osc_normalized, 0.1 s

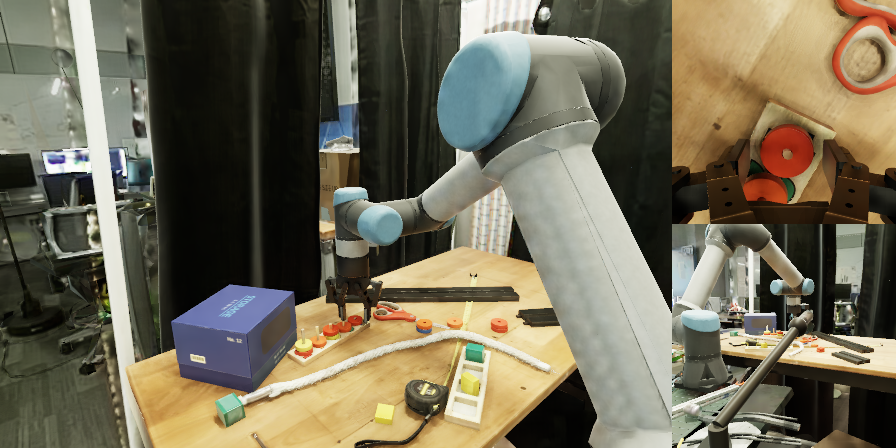R 656 -102 35, 0 0 -100, -89 -46 0, 48. Camera 79 500 466, 70 -67 -24, -70 -71 -5

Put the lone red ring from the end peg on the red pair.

[-0.005, -0.001, -0.006, 0.000, 0.000, 0.000, -0.07]
